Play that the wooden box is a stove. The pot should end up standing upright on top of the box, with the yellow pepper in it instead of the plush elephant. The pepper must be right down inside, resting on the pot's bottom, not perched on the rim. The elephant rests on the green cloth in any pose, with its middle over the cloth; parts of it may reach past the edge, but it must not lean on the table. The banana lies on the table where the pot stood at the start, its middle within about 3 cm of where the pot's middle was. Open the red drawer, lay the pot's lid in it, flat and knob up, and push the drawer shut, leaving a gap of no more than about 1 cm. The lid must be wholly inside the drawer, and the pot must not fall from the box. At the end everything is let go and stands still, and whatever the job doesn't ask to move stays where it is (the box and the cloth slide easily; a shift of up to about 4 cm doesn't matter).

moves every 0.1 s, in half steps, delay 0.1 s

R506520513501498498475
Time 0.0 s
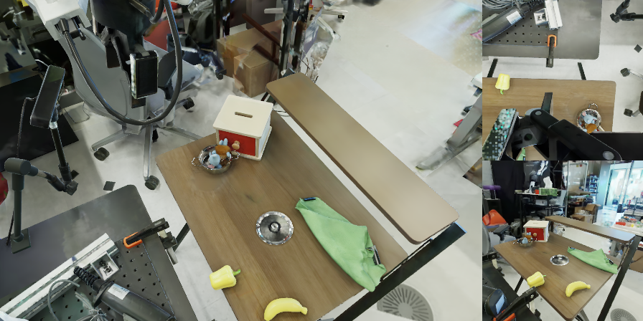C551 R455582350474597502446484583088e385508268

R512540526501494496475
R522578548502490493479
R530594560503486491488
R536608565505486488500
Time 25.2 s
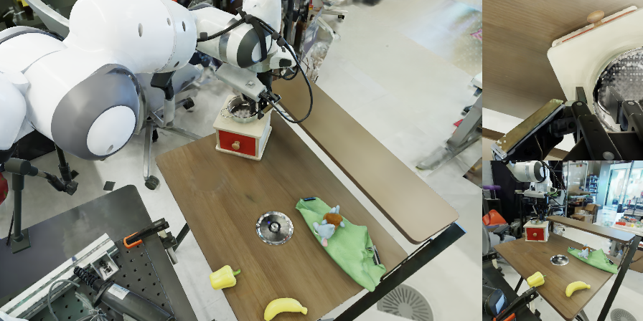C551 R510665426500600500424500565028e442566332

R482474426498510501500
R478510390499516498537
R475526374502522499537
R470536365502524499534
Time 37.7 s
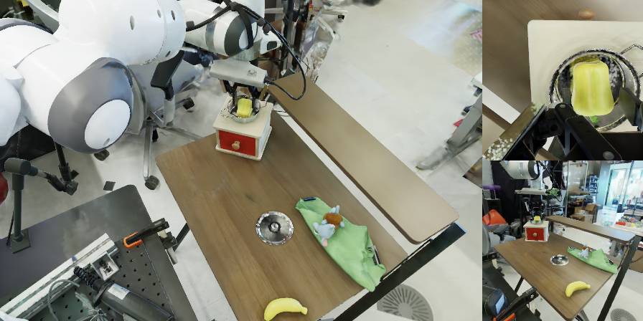C551 R501664433500600500404500528054e439567334

R484482455515500495500
R483490455527498492491
R479492450529500491491
R475506436535500492494
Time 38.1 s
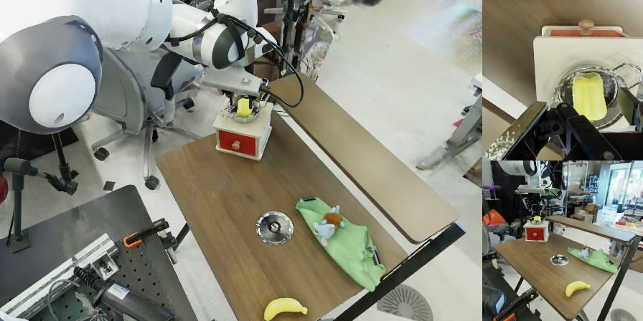C551 R500658426504599512404501528051e438548325

R480506460527498494500
R480528454525498493500
R480548460525500493500
R483576470517500495500
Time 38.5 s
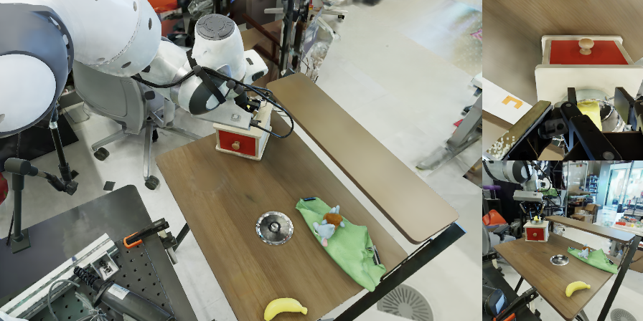C551 R496662414511593534404501529045e438537313

R489588478506498498500
R498564507
R501544510
R500520506
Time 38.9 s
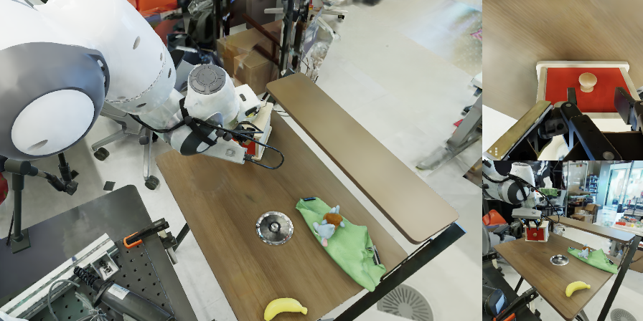C551 R494677409512591539404501528045e444543314

R502504506
R499498504
R499498504
R499500502
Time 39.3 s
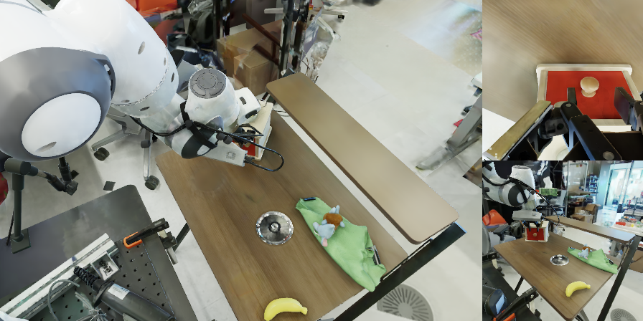C551 R494679409512591539404501528045e444544315

R499500504
hold
hold
hold
hold
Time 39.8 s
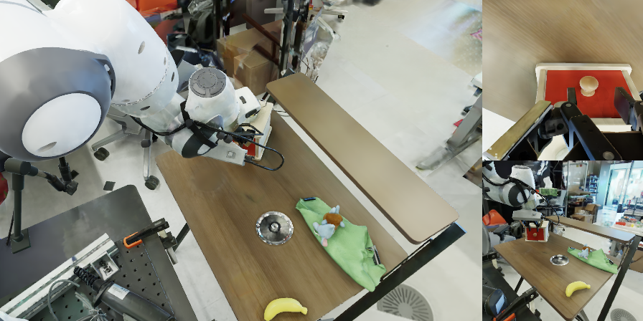C551 R494679410512591539404501528045e445545315

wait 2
R502516506501504502500
R503530512
R505542517
R508538519
R506530515
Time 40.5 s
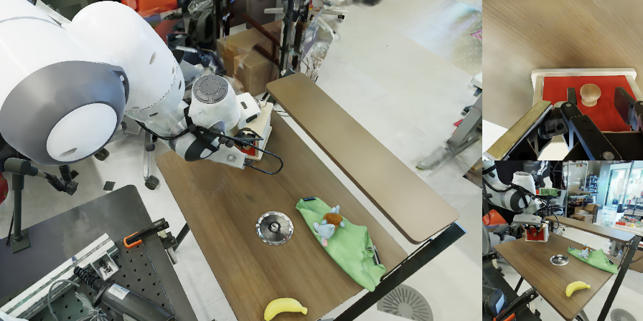C551 R494685412511591539404499530045e446550318

R507522510
R504510505499502498460
R502502501499502498460
R501498502499500498460
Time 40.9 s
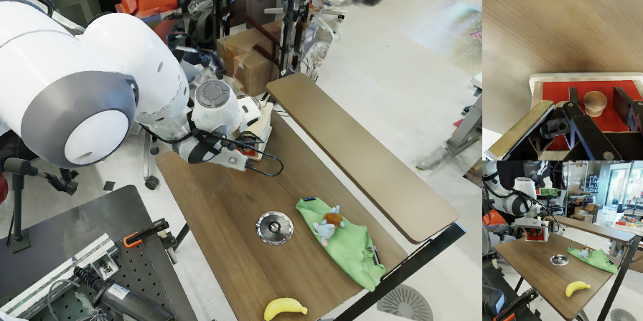C551 R495689414512592539405500530037e447554320

R502498499500500500467
R501498498500500500475
R501498498500500500475
R501498498500500500475
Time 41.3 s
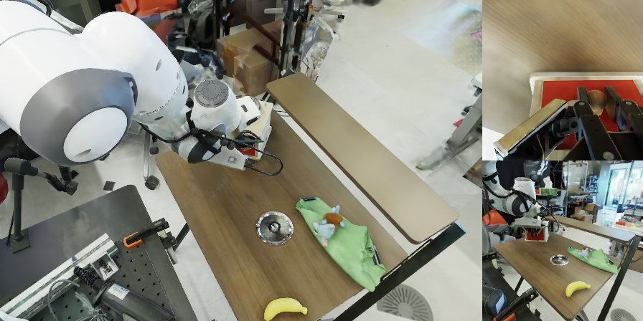C551 R495689414512591538405500530024e446554321

hold
hold
hold
R494498481
R487498462
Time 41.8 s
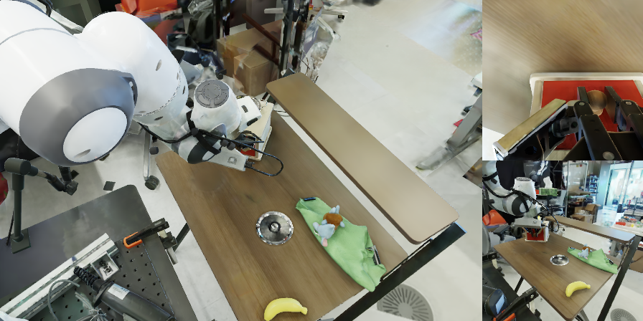C551 R495689414512592538405500530024e446553320

R482500445
R481500441
R481500441
R480498439
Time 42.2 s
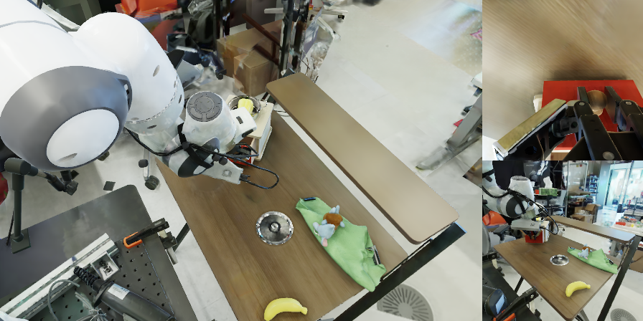C551 R491689403512592538405500530024e447549316

R482498445
R483498449
R487498462
R490498472
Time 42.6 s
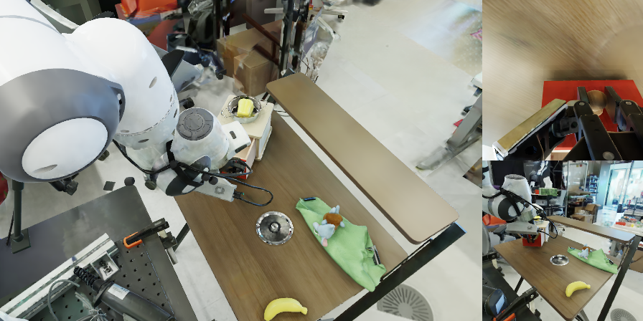C551 R488689391512592538405500530024e448545310

R495498489
hold
R499500504500500500519
R499500504500500500519
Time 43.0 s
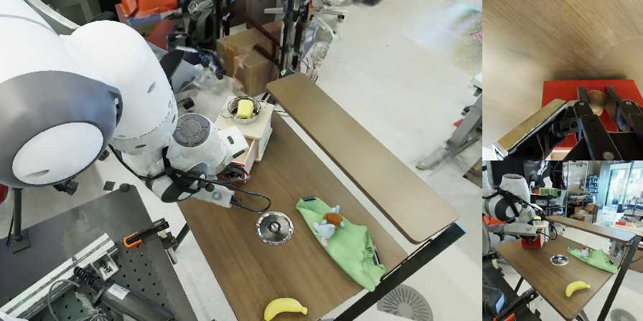C551 R487689388512592538405500530024e448543309

R499500504500500500519
R498502499500500500512
R499504498
hold
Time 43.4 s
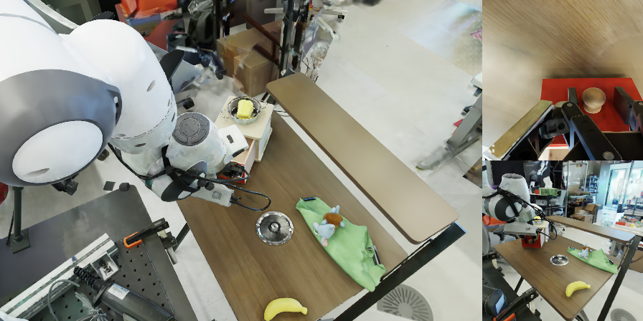C551 R487689389512592538405500530043e448543308

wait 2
R497480490
R495458483
R508440458
R523440443
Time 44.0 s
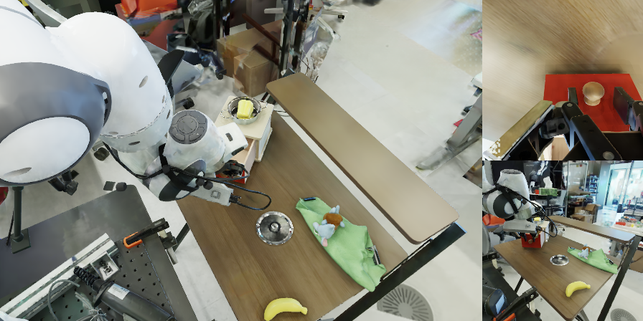C551 R487683386513591539405501531043e447540305

R559464424481500508490
R576484419464498513490
R592490429462498513493
R592496429467500510500
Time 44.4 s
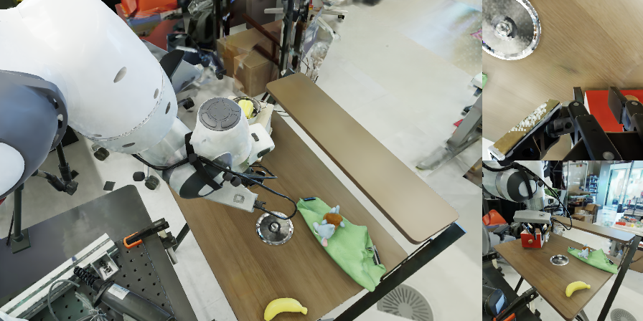C551 R500676370508597523405500531033e445533296

R586520423467500510500
R581530434466498512500
R554554465479498508500
R537572479
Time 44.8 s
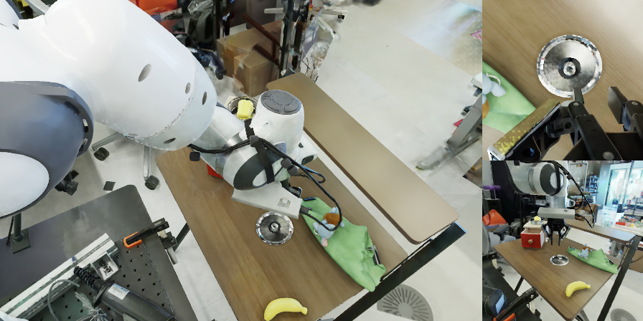C551 R518680355500600501405500530033e450538298

R513570488
R507548496
R501512504
hold
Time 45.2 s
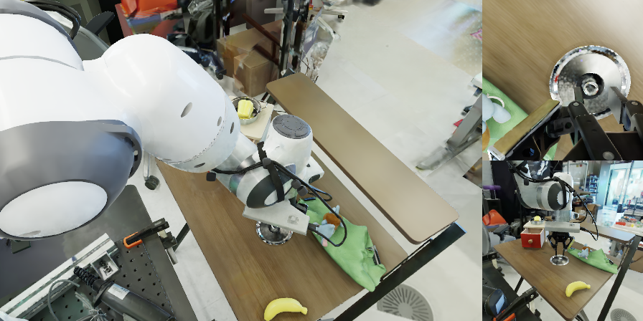C551 R521693353500600500405500530033e455547300

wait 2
R501506502
R500514500
R501522502
R502522501
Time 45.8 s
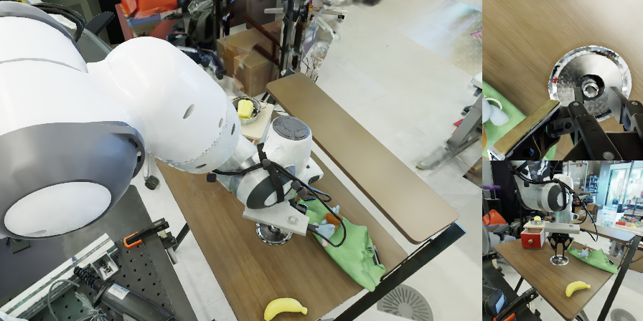C551 R521695353500600499405500530033e456548301

R502520501
R502518501
R501512502500500500466
R501504502500500500466
